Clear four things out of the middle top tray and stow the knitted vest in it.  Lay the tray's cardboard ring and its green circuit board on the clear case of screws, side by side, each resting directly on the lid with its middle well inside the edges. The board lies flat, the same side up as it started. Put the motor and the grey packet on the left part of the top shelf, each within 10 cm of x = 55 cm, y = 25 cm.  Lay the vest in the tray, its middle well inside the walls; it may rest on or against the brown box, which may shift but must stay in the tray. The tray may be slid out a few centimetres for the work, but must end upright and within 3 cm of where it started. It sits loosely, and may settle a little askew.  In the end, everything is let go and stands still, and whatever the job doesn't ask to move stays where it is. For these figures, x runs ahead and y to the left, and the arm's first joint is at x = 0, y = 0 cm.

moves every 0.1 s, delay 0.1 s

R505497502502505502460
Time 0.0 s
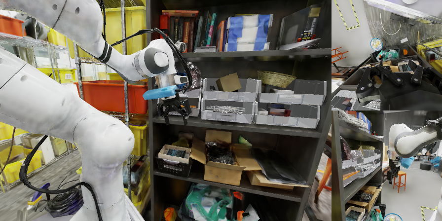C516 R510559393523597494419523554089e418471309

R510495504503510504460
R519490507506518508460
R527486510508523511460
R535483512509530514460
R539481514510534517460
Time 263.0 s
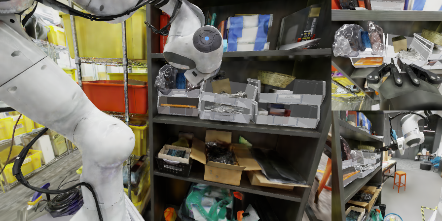C516 R548510424529535589595500469020e431464311

hold
hold
hold
hold
hold
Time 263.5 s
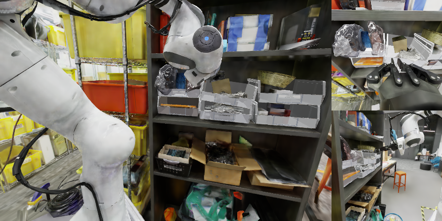C516 R548510425529535589595500470020e431464311

done
